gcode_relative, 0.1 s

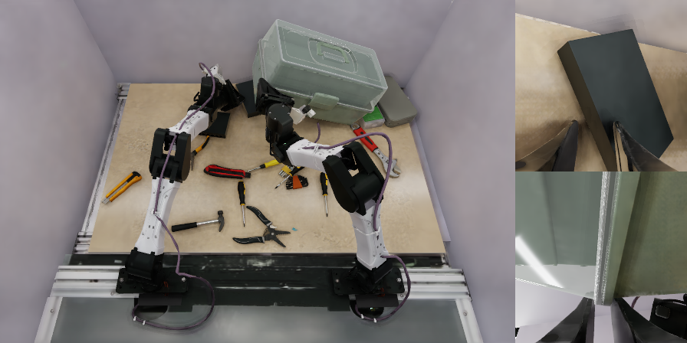R 539 -8 250, 100 1 3, 2 30 -95, 14. L 673 83 31, 79 -44 -42, -12 -79 61, 35. Camera -159 14 975, 48 -1 -88, 0 -100 1

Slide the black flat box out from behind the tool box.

T1 G91 G1 X0.5 Y-1.8 Z0.6 A-0.3 B0.2 C-0.1 S0.0
T2 G91 G1 X2.0 Y10.4 Z-1.4 A0.0 B0.2 C0.1 S33.9
